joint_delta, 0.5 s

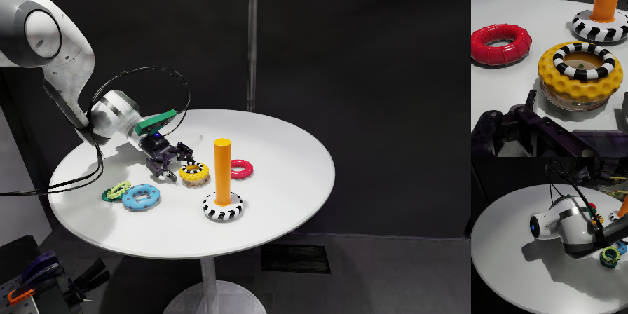R joints 33 56 3 -84 -59 93 -34, 594 153 17, 18 -90 -39, -98 -20 0, 88. Camera 186 -479 482, 61 63 -49, 72 -70 -1

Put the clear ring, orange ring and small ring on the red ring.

R473481490459486539504501
